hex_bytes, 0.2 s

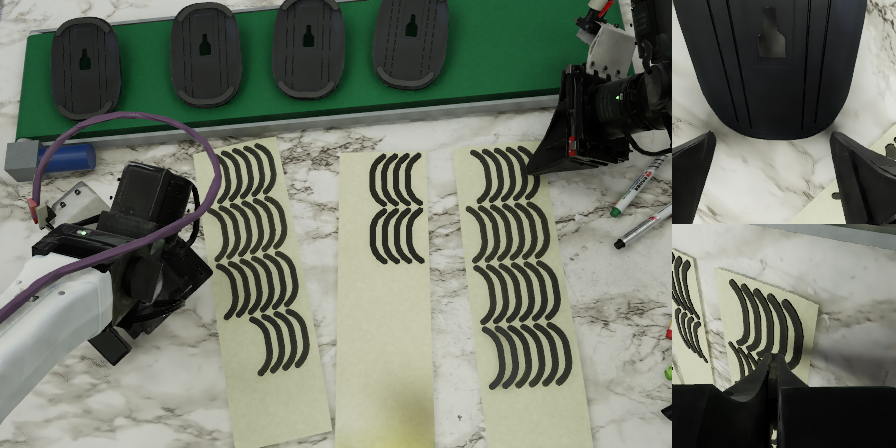R 151 820 410, -63 74 23, 78 63 9, 0. L -281 832 252, -34 90 27, 69 5 72, 86. Camera 852, -9 92 38, 100 9 0

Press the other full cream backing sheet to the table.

7F68168087FB7FA807FFF7E78057C780880A7F1002
